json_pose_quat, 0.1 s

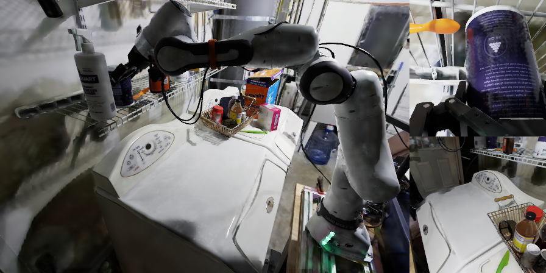R 845 127 395, 71 11 -70, -15 99 0, 84. Camera 260 658 619, 34 -78 -52, -90 -43 5
{"arm": {"position": [0.845, 0.127, 0.395], "rotation": [0.389, -0.067, 0.918, 0.031], "gripper": 0.084}}

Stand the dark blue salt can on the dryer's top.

{"arm": {"position": [0.844, 0.127, 0.396], "rotation": [0.389, -0.068, 0.918, 0.030]}}
